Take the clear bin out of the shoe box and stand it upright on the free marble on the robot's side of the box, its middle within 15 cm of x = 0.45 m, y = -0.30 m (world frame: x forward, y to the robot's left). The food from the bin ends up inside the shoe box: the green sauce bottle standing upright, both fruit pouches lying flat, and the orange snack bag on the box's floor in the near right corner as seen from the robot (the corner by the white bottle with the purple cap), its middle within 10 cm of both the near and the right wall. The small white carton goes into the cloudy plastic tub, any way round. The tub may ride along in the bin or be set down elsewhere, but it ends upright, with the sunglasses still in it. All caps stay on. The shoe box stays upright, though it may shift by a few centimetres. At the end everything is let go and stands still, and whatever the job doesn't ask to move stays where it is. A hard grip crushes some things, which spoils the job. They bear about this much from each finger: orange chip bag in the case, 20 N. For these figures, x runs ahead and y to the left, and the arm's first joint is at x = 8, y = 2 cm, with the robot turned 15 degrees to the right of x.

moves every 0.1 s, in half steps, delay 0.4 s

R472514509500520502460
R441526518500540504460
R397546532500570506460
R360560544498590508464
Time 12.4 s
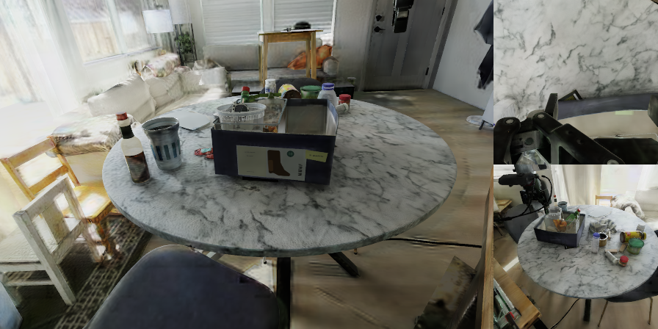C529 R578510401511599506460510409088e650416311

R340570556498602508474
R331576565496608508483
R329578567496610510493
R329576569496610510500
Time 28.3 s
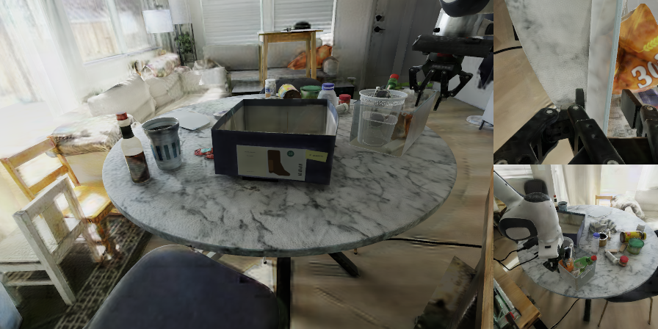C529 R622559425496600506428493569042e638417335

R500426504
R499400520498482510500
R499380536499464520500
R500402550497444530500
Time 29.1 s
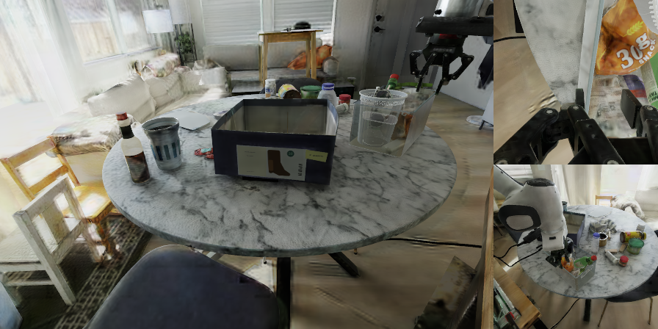C529 R623547431495600505422493562042e640416331

R485498567499436530500
R488496590499424534500
R489498576501438528500
R492496598501422536500
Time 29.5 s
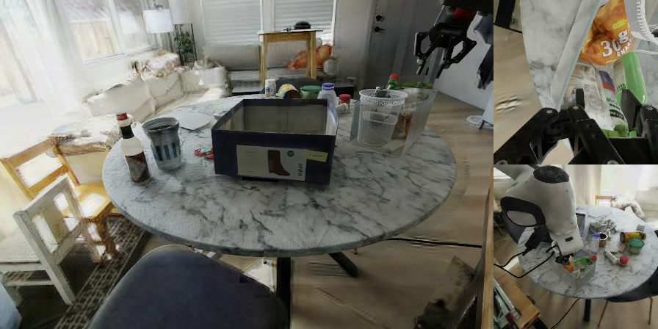C529 R623540437478597499409480535042e641417335

R493494614500404546500
R495490626500398550500
R496500610500420540500
R492506610500424538500
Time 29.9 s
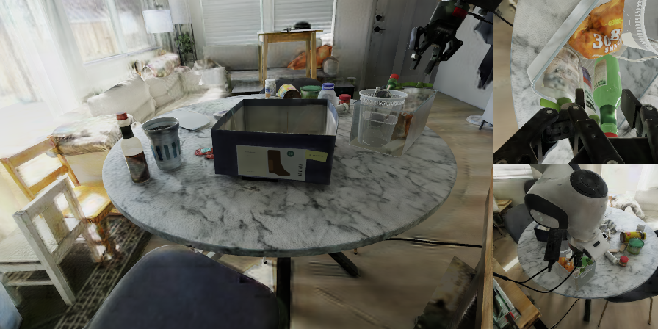C529 R623538446466593487406466504042e633422349

R485506585501442532500
R483498577503448530500
R487494572503452528500
R488490558505466524500
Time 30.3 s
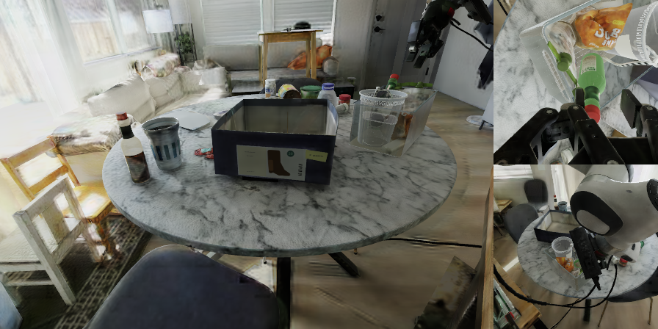C529 R624535456458586470419450470042e629432368

R488492544505478518500
R489494532505488514500
R485490523506492512500
R483488519508496512500
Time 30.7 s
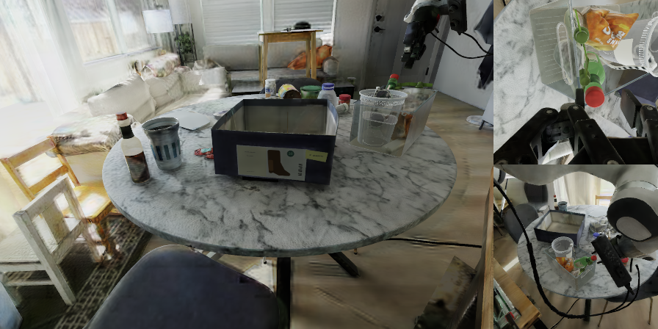C529 R624537466459579455438440450042e632448384

R483488515508496512500
R488490512506498510500
R492494506502498506500
R496500504
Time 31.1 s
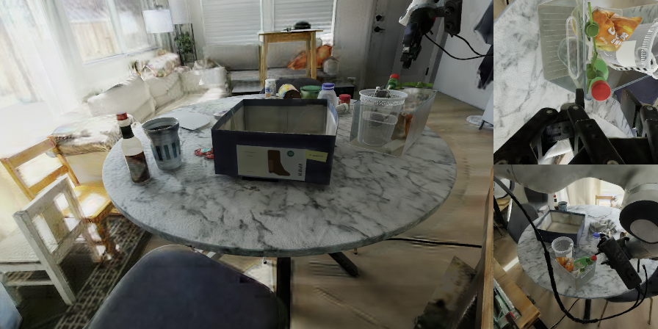C529 R624537469460578453442438447042e634454388

hold
hold
hold
hold
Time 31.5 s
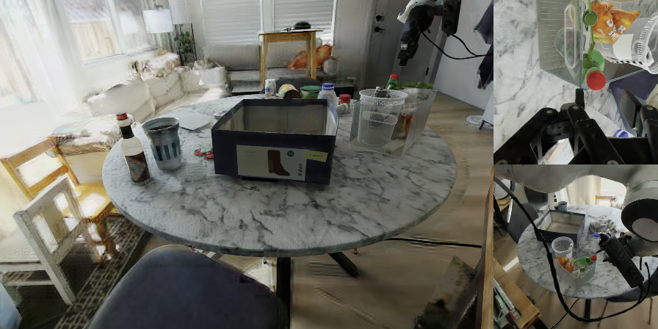C529 R622535470457578454446437444042e634455389

hold
hold
hold
hold
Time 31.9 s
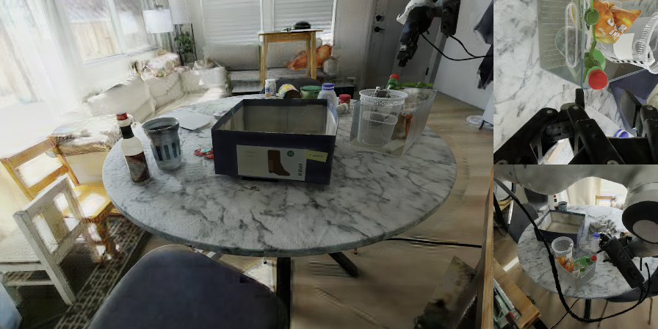C529 R622536470457577454446437444042e634456389

hold
R490514488
R481528475
R473540469
R469546465
R469542465
R473534465
R477528465
R479524467
R485514471
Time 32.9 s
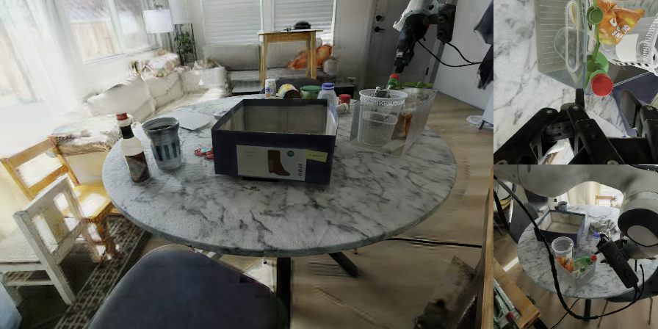C529 R619542468457577452446436445042e632456389

R491506478
R495500484506500500500
R497498486506500500500
R496498488
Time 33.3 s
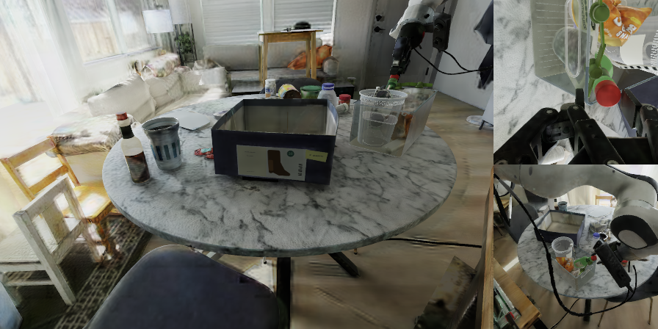C529 R616546465458577452446436445042e630454388

R496498488
R497500486
R499502484
R503506486
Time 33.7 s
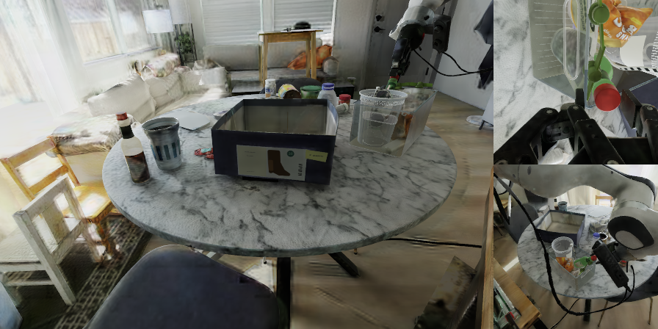C529 R616547464457577453447436445042e629453387

R506508490
R506508496
R506504500
R504502502
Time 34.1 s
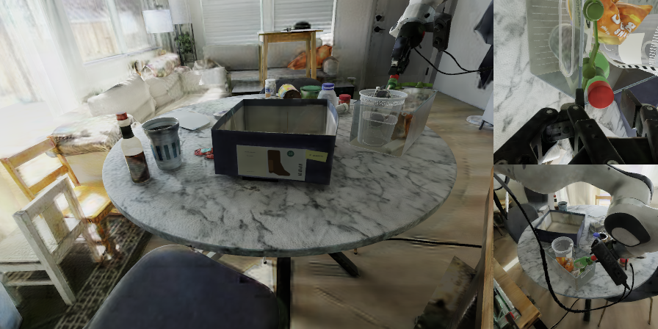C529 R614546464457578455447437443042e629450385

R504500502
R504500504
R502500504
R502500504
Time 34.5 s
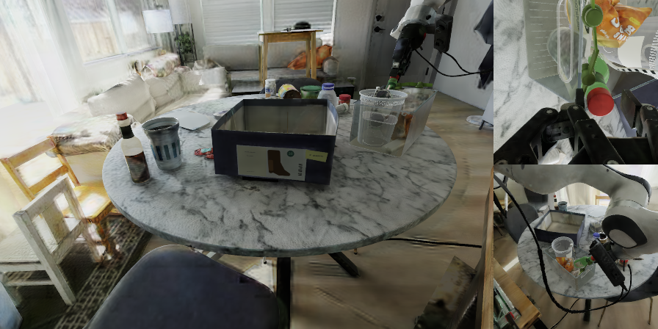C529 R615547462456577454447437444042e629450384

R500500504
R500500504
R500500504
hold
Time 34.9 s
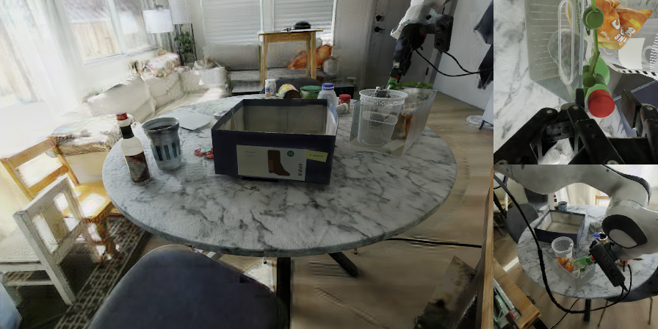C529 R615547462457578454446437444042e629450384

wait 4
R500502502500502500460
R500502502500502500460
R500502502500502500461
R500502502500502500471
R500502502500502500475
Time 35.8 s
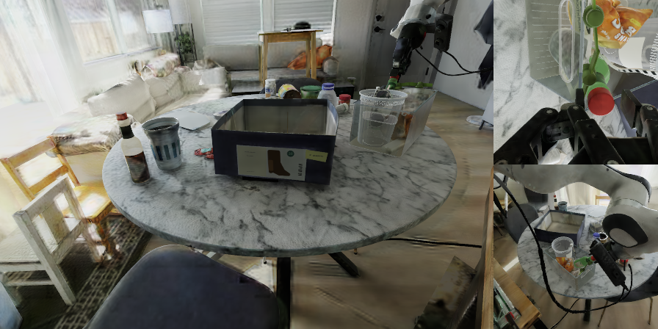C529 R615547462457578454446437443041e629450384

R500502502500502500476
R500502502500502500476
hold
hold
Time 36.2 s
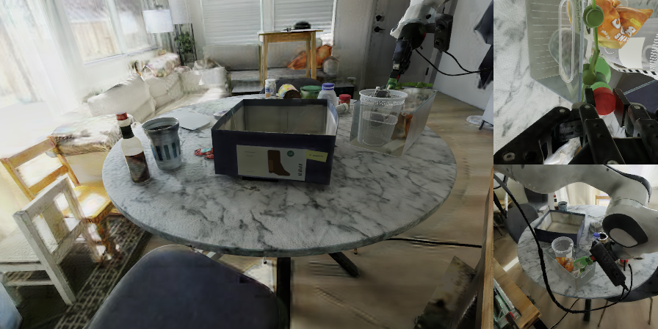C529 R615547463457578454446437443025e629450384

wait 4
R504472502
R510442506
R514404507502500498490
R514370501502498496490
R506334488517498483490
R499310474529498471490
R490306460535498463490
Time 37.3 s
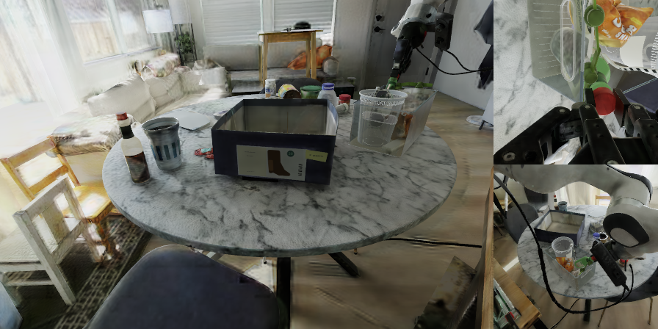C529 R616545464457578455445438444025e629449384

R480314445539498464490
R480356439531498473490
R488398439525500481490
R500450450512500490490
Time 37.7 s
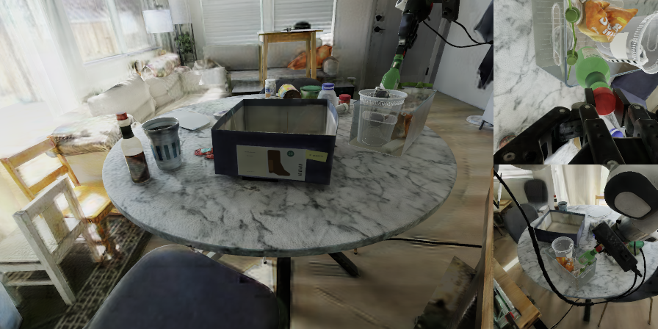C529 R618526467466586463440449438025e629442377

R510484460506500494490
R511500468
R511504474
R507498476
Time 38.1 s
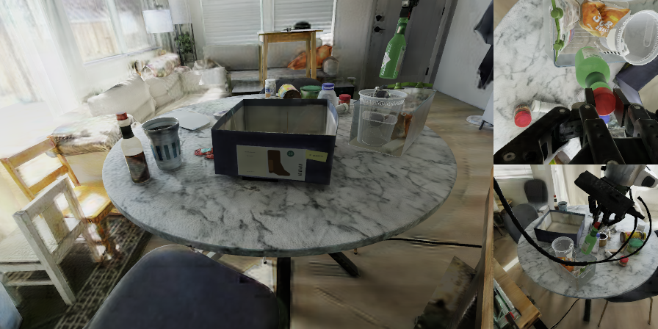C529 R614503464480596478434471431025e628428361

R505492478
R503488480
R503490486
R502494492
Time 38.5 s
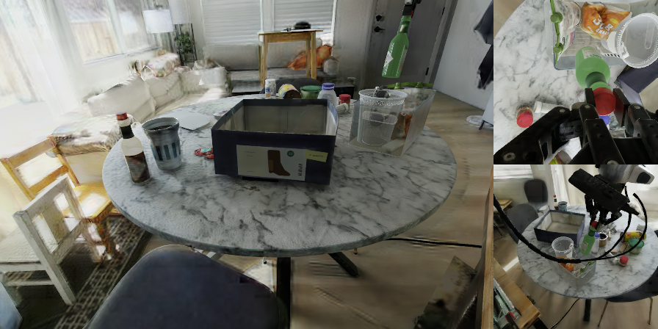C529 R615503462481596480433473431024e629425357

hold
hold
R500504504
R500504504
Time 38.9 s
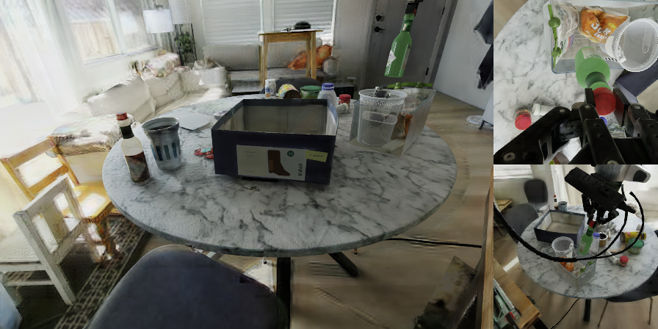C529 R615502460482596480434473430024e629424355

R500502504
R500502504
R500500504
R500500504
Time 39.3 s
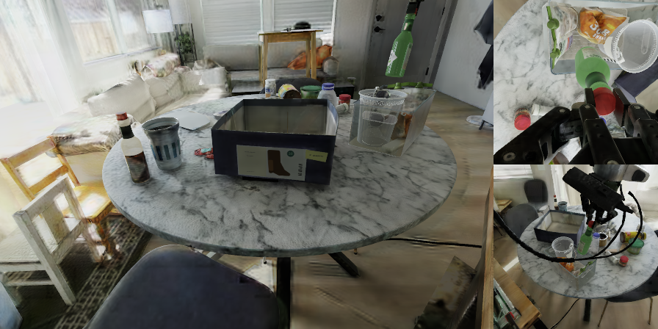C529 R616502459482596480434473430024e630423353

R500500504
R500500504
R468494499504500494490
R436488493510500488490
R381476481521498481490
R337464465527496477490
R312462450529496477490
R308462442527498479490
R314476443519500487490
R322490447510500494490
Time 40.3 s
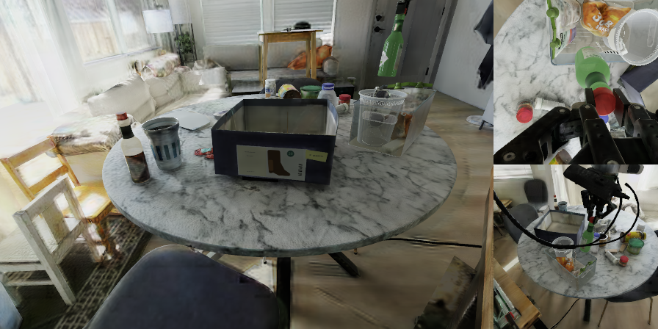C529 R606501460489598486432483429024e627423351

R328500457
R327502467
R319502479
R311504480
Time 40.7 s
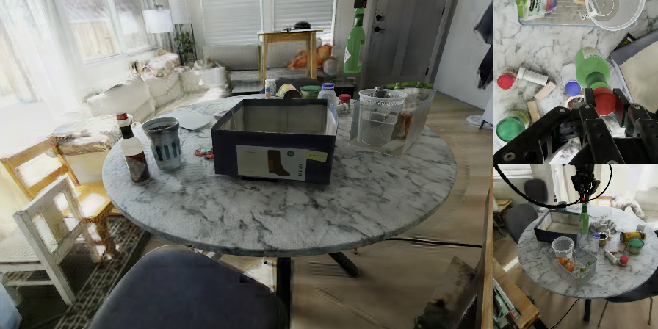C529 R573496452500600499432499426024e623421345

R305506478
R303506476
R317530479494502498490
R329552483494502500490
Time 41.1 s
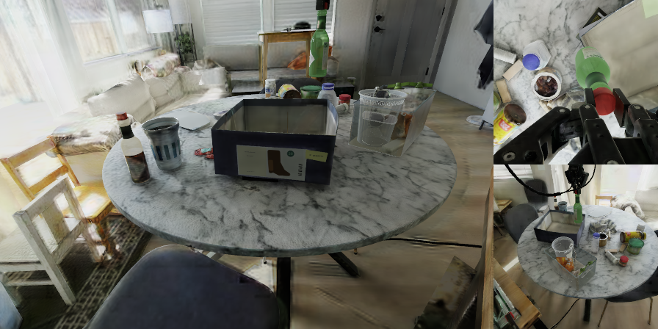C529 R550496445500600501433501426024e617423345

R376594491492502500490
R418626499492502500490
R460644506492502502490
R480646509494502504490
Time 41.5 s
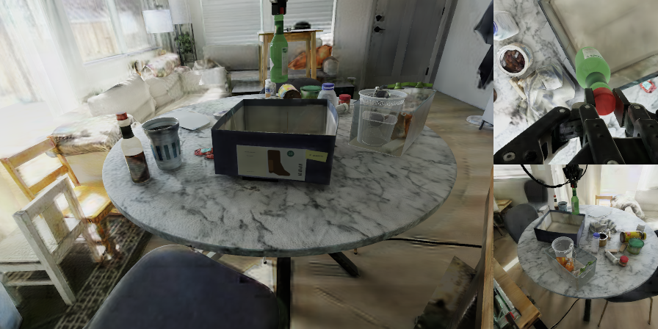C529 R518498439501600503433503426024e601432351

R494624502494502506490
R500600494494502506490
R502570490494502506490
R500548488494502506490
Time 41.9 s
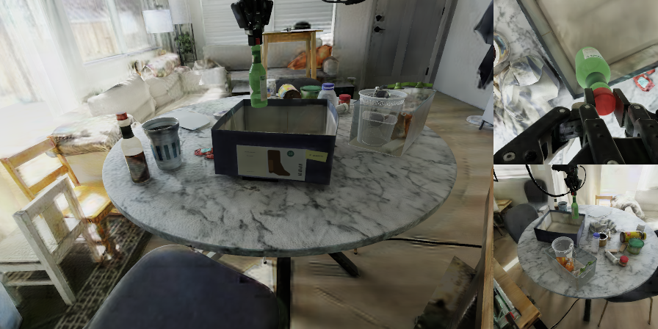C529 R505516439503600503433504426024e591441355

R500538488494502506490
R498536488494502506490
R498538488492502506490
R498540488492502506490
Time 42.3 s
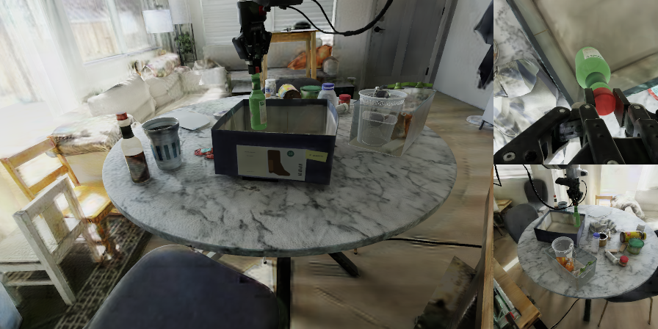C529 R505531440503600503433504426024e589445357

R498530490492502506490
R498520492494502506490
R498510492494502506490
R500504492494500506490
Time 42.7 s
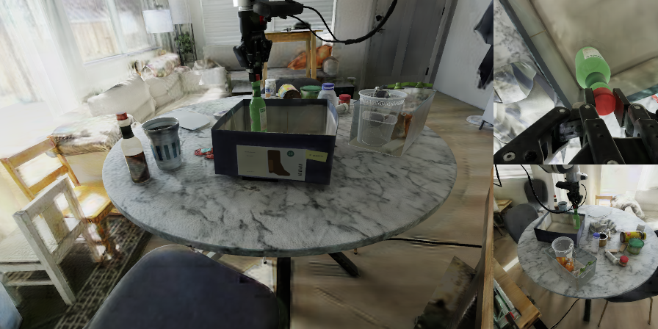C529 R505537440503600503432504426024e588445357

R500504490494500506490
R500504490494500506490
R502502492494500504490
R504500494
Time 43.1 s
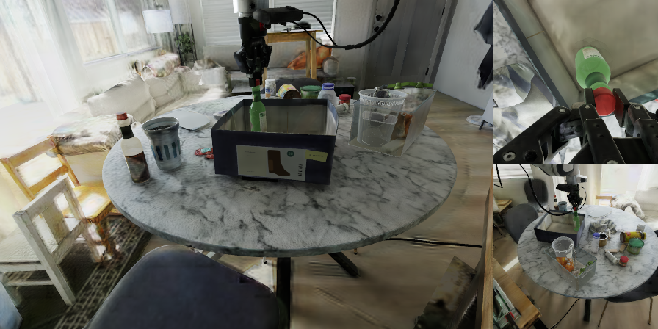C529 R505540440503600503432504426024e588446357

R504498496
R502498494
R502496494
R502496494
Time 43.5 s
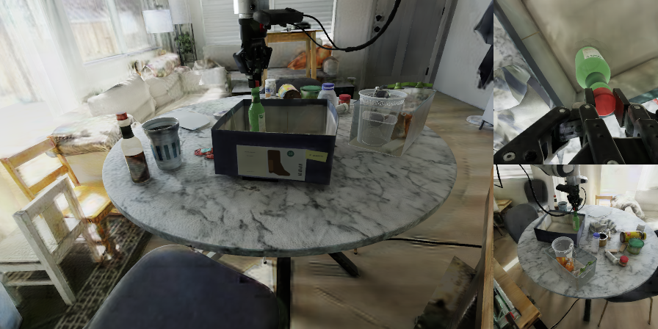C529 R504541439501600501432502427024e588446357

R502498496
R504498498
R504498500
hold
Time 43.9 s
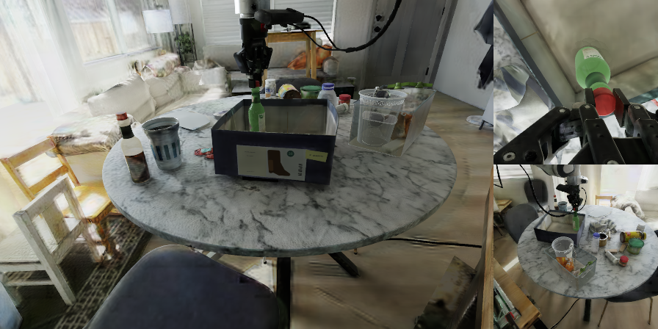C529 R504541439500600500432500427024e588446358

hold
hold
hold
hold
